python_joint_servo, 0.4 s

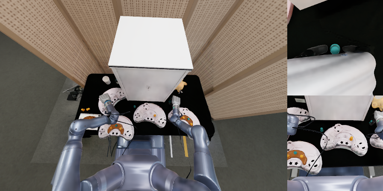R joints 48 -104 14 -46 -18 44 -32, 513 -328 16, 12 32 -94, 93 -36 0, 33, tips 5 100 112, -7 129 139, -14 88 86, -30 82 72, -47 87 67. L joints -62 -100 -19 -65 -17 76 58, 497 307 84, 6 -5 -100, 75 66 1, 63, tips -14 97 127, -7 147 141, 8 84 88, 24 83 75, 41 91 65. Camera 222 -24 901, 37 -1 -93, 0 -100 2
right.servo_j([0.846, -1.821, 0.237, -0.803, -0.311, 0.771, -0.554])
right.gripper.move(0.033)
right.move_thumb(0.005, 0.100, 0.112)
right.move_index(-0.007, 0.129, 0.139)
right.move_middle(-0.014, 0.088, 0.086)
right.move_ring(-0.030, 0.082, 0.072)
right.move_little(-0.047, 0.087, 0.067)
left.servo_j([-1.090, -1.754, -0.339, -1.135, -0.302, 1.325, 1.011])
left.gripper.move(0.063)
left.move_thumb(-0.014, 0.097, 0.127)
left.move_index(-0.007, 0.147, 0.141)
left.move_middle(0.008, 0.084, 0.088)
left.move_ring(0.024, 0.083, 0.075)
left.move_little(0.041, 0.091, 0.065)

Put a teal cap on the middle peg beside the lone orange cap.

right.servo_j([0.845, -1.822, 0.237, -0.802, -0.311, 0.770, -0.554])
right.gripper.move(0.039)
right.move_thumb(0.005, 0.100, 0.111)
right.move_index(-0.007, 0.128, 0.139)
left.servo_j([-1.037, -1.643, -0.260, -1.226, -0.309, 1.284, 1.115])
left.gripper.move(0.069)
